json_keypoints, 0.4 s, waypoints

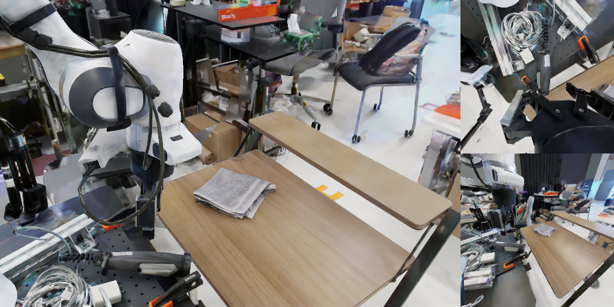R 318 -32 208, -14 0 -99, 48 87 -7, 78. Camera 160 -554 686, 46 72 -53, 84 -54 0
{"arm": {"points": [334.2, -32.1, 326.4, 294.1, -74.7, 210.9, 341.0, 10.7, 204.3]}}

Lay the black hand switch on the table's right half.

{"arm": {"points": [304.8, -37.5, 226.9, 269.4, -80.2, 109.6, 315.2, 6.7, 105.4]}}
